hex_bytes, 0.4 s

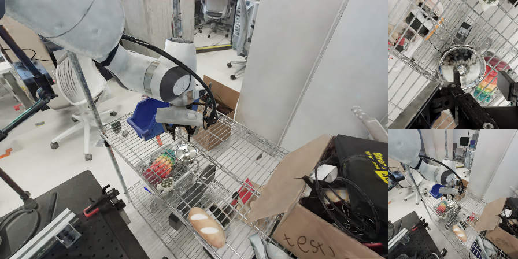R -32 507 515, 0 100 -1, -100 0 8, 52. Camera 636, 2 67 74, 100 -3 0

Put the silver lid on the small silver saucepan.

done
